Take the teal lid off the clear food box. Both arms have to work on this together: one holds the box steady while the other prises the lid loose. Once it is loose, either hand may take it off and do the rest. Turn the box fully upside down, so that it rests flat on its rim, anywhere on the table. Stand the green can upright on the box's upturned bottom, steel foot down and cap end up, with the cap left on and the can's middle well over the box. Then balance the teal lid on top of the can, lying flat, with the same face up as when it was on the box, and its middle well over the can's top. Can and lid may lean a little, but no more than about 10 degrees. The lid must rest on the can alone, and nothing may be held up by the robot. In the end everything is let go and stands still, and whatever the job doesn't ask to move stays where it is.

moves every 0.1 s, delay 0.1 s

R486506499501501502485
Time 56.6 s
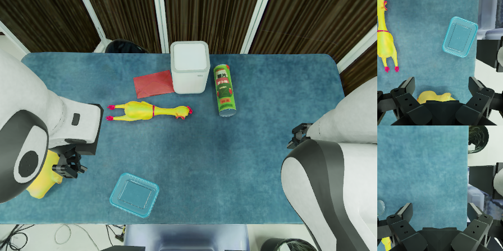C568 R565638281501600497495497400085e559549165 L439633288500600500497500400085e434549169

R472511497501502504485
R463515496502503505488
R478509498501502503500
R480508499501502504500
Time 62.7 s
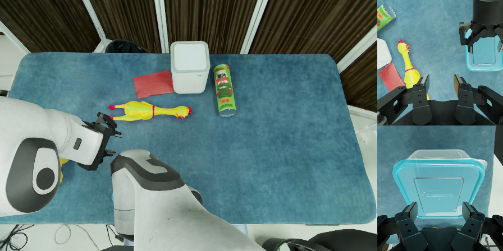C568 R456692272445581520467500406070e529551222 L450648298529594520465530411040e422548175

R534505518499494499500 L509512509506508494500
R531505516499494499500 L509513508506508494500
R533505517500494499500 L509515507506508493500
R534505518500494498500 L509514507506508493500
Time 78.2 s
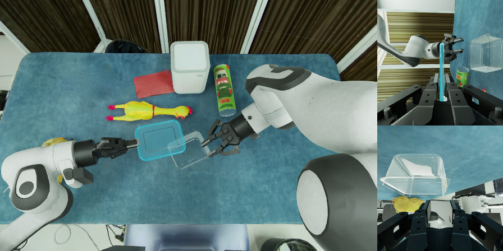C568 R516685304422547459546500411030e559562254 L461660303597509524491600497009e357629181

R493500491 L484477503501506497491e498487504
R490501488 L474470506501508497491e497479507
R493500492 L480483506501505499491
R494500493 L485484504501505498491
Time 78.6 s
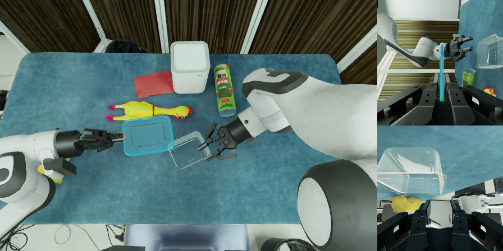C568 R513685301422547459546500411030e558561253 L453651304598506516494600498009e357625182

R493500491 L483479503501506497491e498491507
R491500488 L474473506501507497491e498482509
R493500492 L481481506500505499491
R498499498 L489486503500504499491
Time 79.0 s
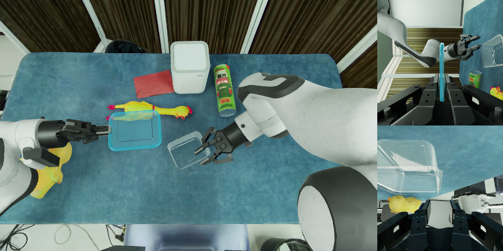C568 R510685297422547459546500411030e557560251 L445643306600504509497600499009e356620185

L489488502501503498491
L485486501501503498491e500490504
L488488502500503499491e500486506
L493492501
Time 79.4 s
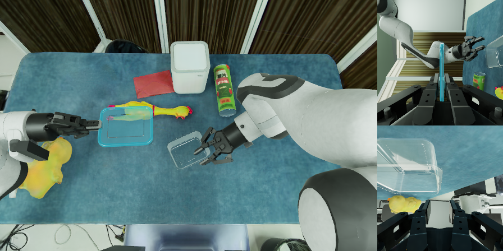C568 R510685297422547459546500411030e557559251 L441638307600501505499600499009e356618187

L494492502501502499491
L493494500
L493494500501502498491e500495503
L494494501e500492504
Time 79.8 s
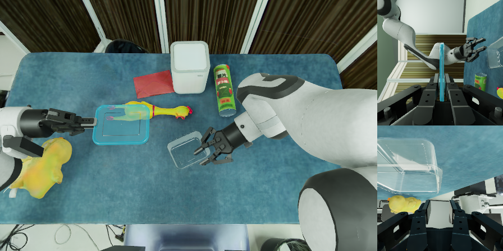C568 R510685297422547459546500411030e557559250 L439635308600501502499600500009e355615189

L494494502
L496495501500501500491
L497498499
L498499499
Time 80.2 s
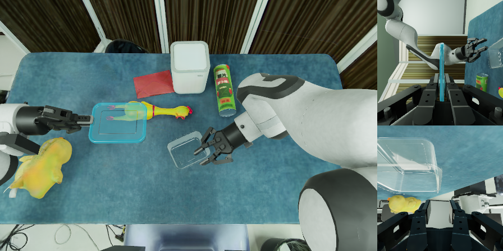C568 R510685297422547459546500411030e557559250 L438634308600501501499600500009e355613191

hold
hold
hold
hold
hold
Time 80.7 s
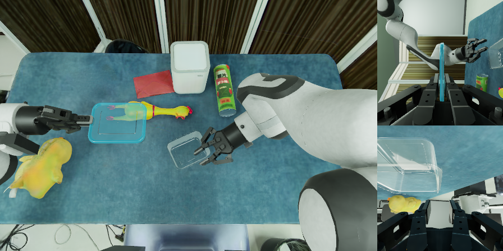C568 R510685297422547459546500411030e557559251 L437634308600501500499600500009e355613191

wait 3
R498508498
R497514498500502500500
R496518498
R497512500
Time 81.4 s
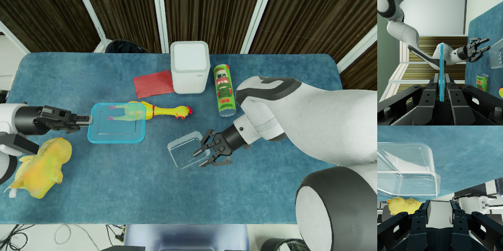C568 R509688296422547460545500411030e556560252 L437633308600500500500600500009e355613191

R498507502
R498506503
R498509501
R498510501
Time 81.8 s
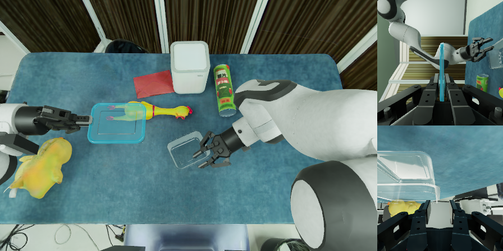C568 R509691296421547460545500411030e556562254 L437633308600500500500600500009e355613191

R499509502
R499506502
R499504502500501501470
R499503502500501501470
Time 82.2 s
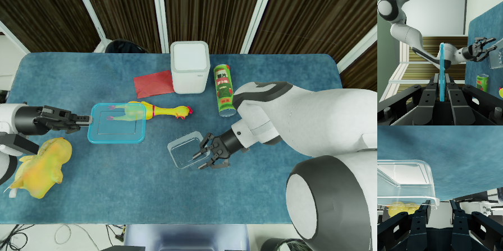C568 R509694296421547460545500411029e556563255 L437633308600500500500600500009e355613191

R499502502500501500473
R499502502500501500482
R499501501500501500491
R499501501500501500491
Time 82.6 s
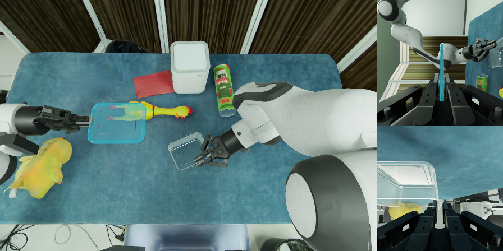C568 R509694296421547461544500410009e556564256 L437633308600500500500600500009e355613191

R499501501500500500491
hold
hold
R500486503497503503491
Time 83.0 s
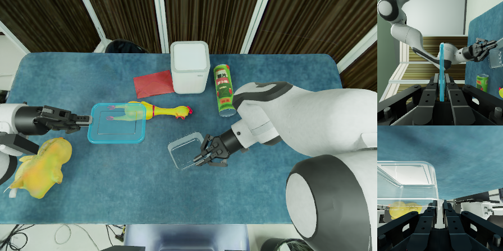C568 R509694296421547461544500410009e556564255 L437633308600500500500600500009e355613191

R500472507495505507491
R501466513494510508491
R500471517493513506492
R498478517492515504492
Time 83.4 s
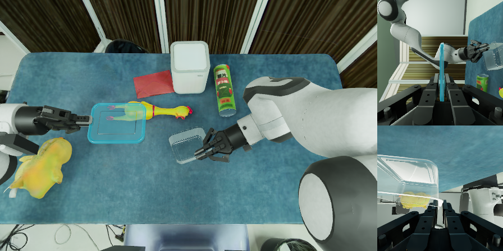C568 R509686300415539465536497407008e559562254 L437633308600500500500600500009e355613191

R497479519492516504492
R500478522493517504492
R500478521492516504492
R499478520492516504492
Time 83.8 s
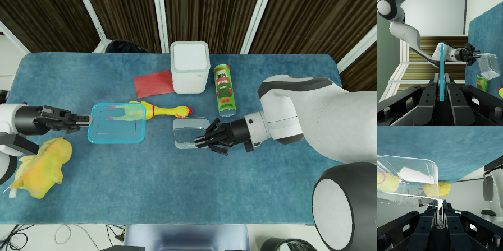C568 R508677309406530485510485402008e561559250 L437633308600500500500600500009e355613191

R498478521492517504492
R499487511473516501492
R499495501456514500492
R499499500471507500492
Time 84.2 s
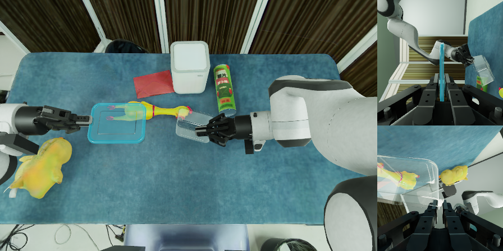C568 R508671316403526500487454412008e562556247 L437633308600500500500600500009e355613191

R499498501470508501492
R499498500456511501492
R499497500471507501492
R500496501470507501492
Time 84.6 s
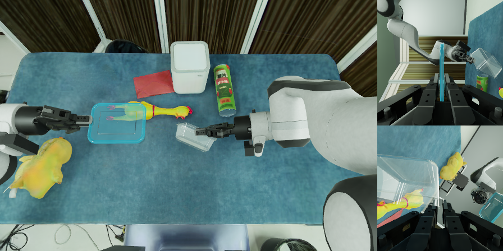C568 R508671316404526500477417450008e562557247 L437633308600500500500600500009e355613191

R500497500456511501492
R500498500471507500492
R499498500470508500492
R499498500456512500492
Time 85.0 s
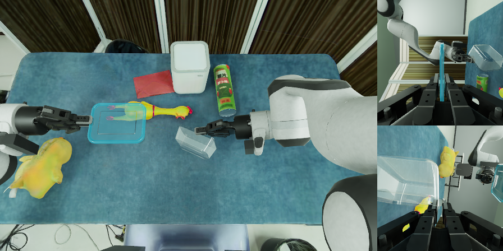C568 R508671316404526500474404500008e562557247 L437633308600500500500600500009e355613191

R500497500471508501492
R499496501470508501492
R500497500457511501492
R499496500471507501492
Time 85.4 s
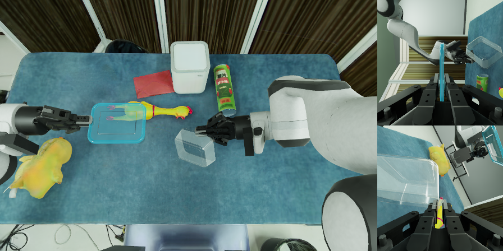C568 R508671316403526500478420555008e561557247 L437633308600500500500600500009e355613191

R499497500470507500492
R500498499456511501492
R500497500471507500492
R499511501487503502492
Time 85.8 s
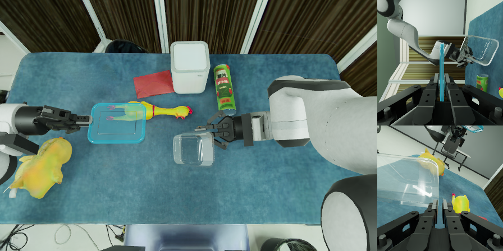C568 R508671316403526500489459591008e561557248 L437633308600500500500600500009e355613191

R499527500489502504492
R499530500491502504492
R500527502492502504492
R500523503490502504492
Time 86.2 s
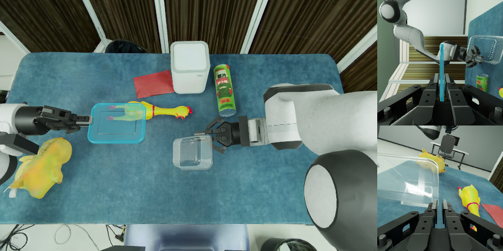C568 R508682315403523499493475596008e561564256 L437633308600500500500600500009e355613191

R499522501491502504492
R500524501494501504492
R500519502495501503492
R499516503497500502492
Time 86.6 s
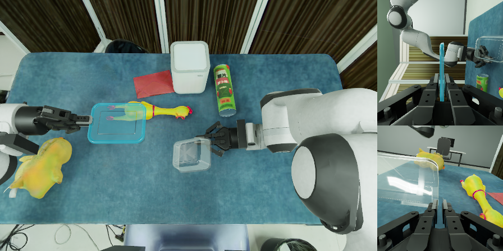C568 R508692315402519500497487599008e563572264 L437633308600500500500600500009e355613191

R499514502
R500504501501500501532
R500501501501500500533
R505502501499500498531
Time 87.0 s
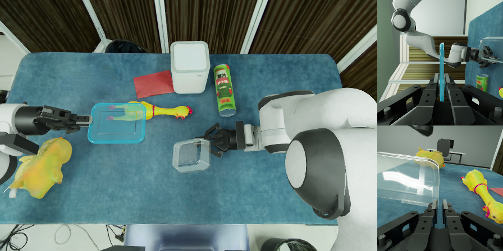C568 R508697316402517499497488599013e563577267 L437633308600500500500600500009e355613191

R509502501498501497522
R519505500497501492513
R525506499496501489500
R527506499495500487500
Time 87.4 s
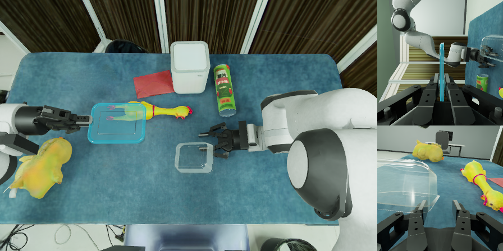C568 R514700316403526500498493600040e563576266 L437633308600500500500600500009e355613191

R525506499495501487500
R524505499496501488500
R524501498497501490500
R525499498498500495500
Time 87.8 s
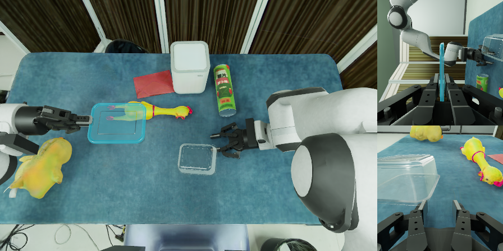C568 R525703316410543500500499600040e563571263 L437633308600500500500600500009e355613191

R526498499500499497500
R526496499500499498500
R524493500500500497500
R515493500
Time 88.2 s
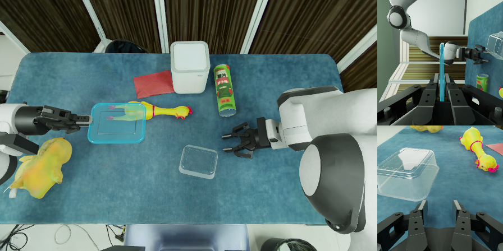C568 R535704316412548500500500600040e564570261 L437633308600500500500600500009e355613191

R517484499500499494500
R523475499500499490500
R516476499500500493500
R502489497
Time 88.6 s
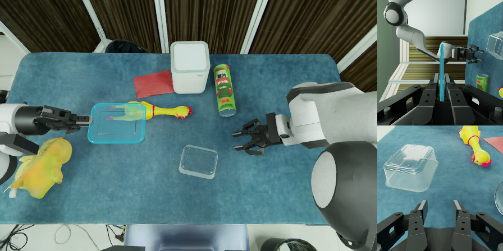C568 R544699317417556500500500600040e565564256 L437633308600500500500600500009e355613191

R497507496e494505506
R499504500
R500495503
R500497500
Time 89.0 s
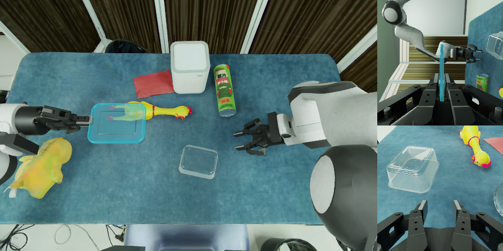C568 R544696316418557500500500600040e564563255 L437633308600500500500600500009e355613191

R500502497
hold
hold
hold
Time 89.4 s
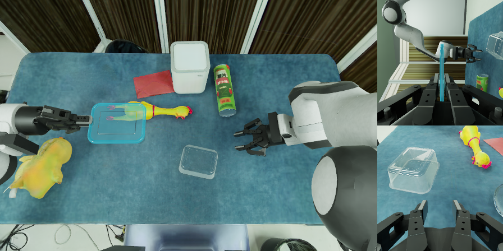C568 R544696316418557500500501600040e564562254 L437633308600500500500600500009e355613191

hold
hold
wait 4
R500492508505493497540
R500485516509487495540
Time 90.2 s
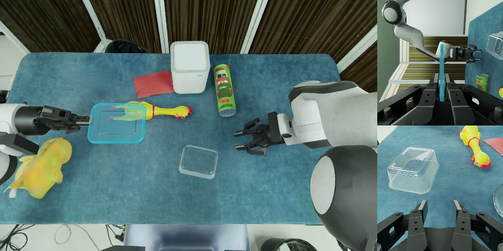C568 R544696316418557499498499600041e563562254 L437633308600500500500600500009e355613191

R500479522510485493540
R501481519509485493533
R503486517509485494524
R502487519510485494514
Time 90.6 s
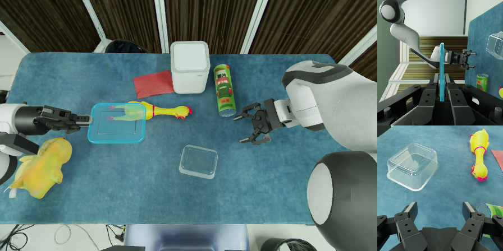C568 R544689325425565491475485596075e561561253 L437633308600500500500600500009e355613191

R501489521510485494505
R501491521509486493500
R502494523510486493500
R502496523510485494500
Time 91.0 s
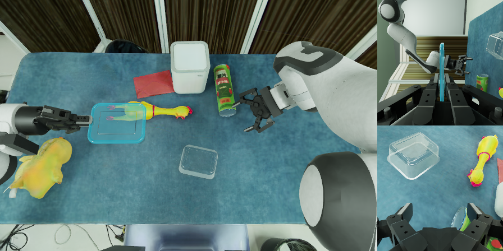C568 R544684334433573486453474584085e559562254 L437633308600500500500600500009e355613191

R502498524509485494500e491509510
R502499526509485494500e491510511
R501499526510485494500
R502499525510486494500
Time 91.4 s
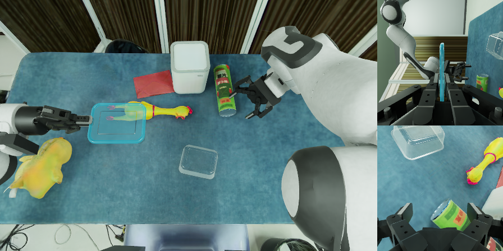C568 R544683344444581483433467566085e556565257 L437633308600500500500600500009e355613191

R503500525510486494500
R502500526510486493500
R502500527510486493500
R502500526510485494500
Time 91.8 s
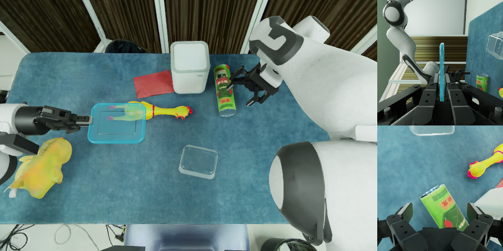C568 R545683355455588485418465544085e553569261 L437633308600500500500600500009e355613191

R502500526510485494500
R502500527510486494500
R501499516506493496500
R501499513505494497500
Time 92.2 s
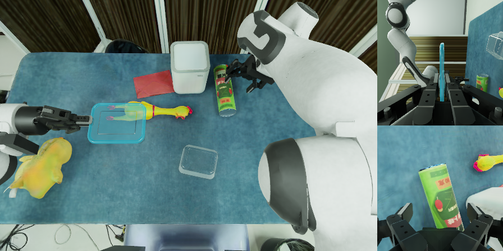C568 R545683365464593490408467521085e551573264 L437633308600500500500600500009e355613191

R504500514507491496500
R501499518507491496500
R500500510503495498500
R502500508503497498500
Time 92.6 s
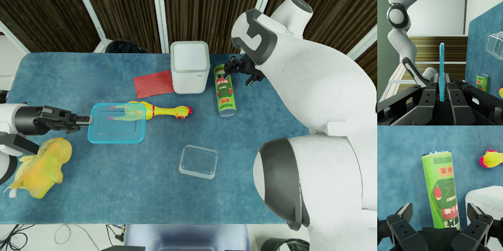C568 R545682370469595494405470508085e550575265 L437633308600500500500600500009e355613191

R503499508503496498500
R501498510504496498500
R500499509503496498500
R502500508503496498500
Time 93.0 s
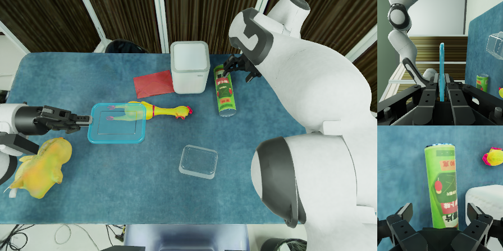C568 R545682374472596496404472501085e550576266 L437633308600500500500600500009e355613191

R502500508503496498500
R501499508503497498500
R501499504
hold
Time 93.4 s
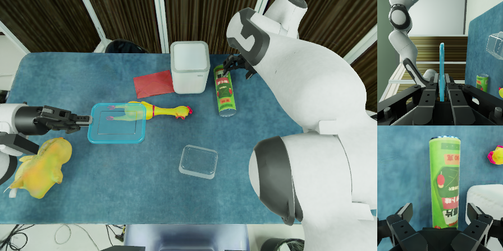C568 R545682376474597498404474495085e550577267 L437633308600500500500600500009e355613191

hold
R502499501
R502499501
hold
hold
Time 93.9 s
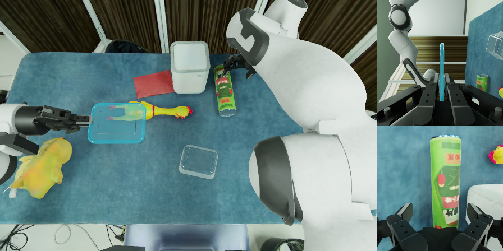C568 R546682376475597498403475495085e550577267 L437633308600500500500600500009e355613191

hold
hold
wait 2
R491510491
R483519483
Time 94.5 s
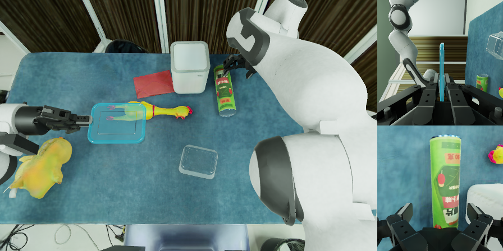C568 R545683376474597498403474495085e550577266 L437633308600500500500600500009e355613191

R486516486
R492515496
R497516501
R497516500
